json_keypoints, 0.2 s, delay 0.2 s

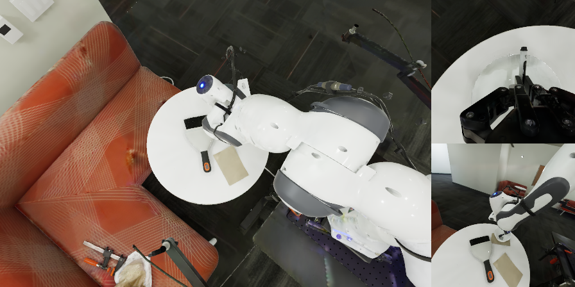R 552 -105 77, -32 -31 -90, -73 68 3, 9. Camera 414 239 998, 15 -18 -97, -77 -64 0
{"arm": {"points": [590.4, -67.8, 184.5, 562.7, -114.9, 76.7, 541.3, -95.0, 77.4]}}

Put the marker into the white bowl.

{"arm": {"points": [593.2, -68.0, 168.3, 564.9, -110.7, 59.3, 550.5, -96.7, 59.4]}}
